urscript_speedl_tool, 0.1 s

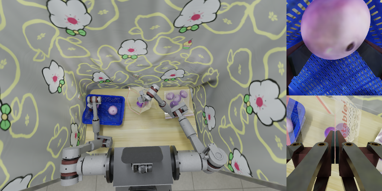R -10 1061 373, -11 94 32, 93 -2 37, 1. L -435 1319 384, -13 98 12, 64 -1 77, 67. Camera 1347, 0 94 35, 100 0 0

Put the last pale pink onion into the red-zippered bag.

speedl(in_tool([0.000, 0.000, 0.000, 0.00, 0.00, 0.00]), a=5) # right
rq_move(255) # right
speedl(in_tool([0.004, -0.004, -0.008, -0.02, -0.01, -0.05]), a=5) # left
rq_move(102) # left
